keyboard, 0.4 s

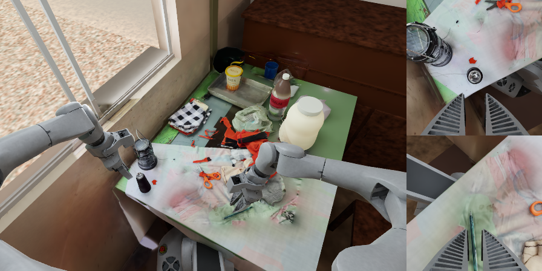R 102 954 409, -31 95 -11, -29 2 96, 23. L -320 850 509, 13 99 7, 55 -1 -83, 34. Camera 1025, -2 78 63, 100 2 0

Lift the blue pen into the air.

R> a5 f9 s6 i1 q3 l1 x1 L> z2
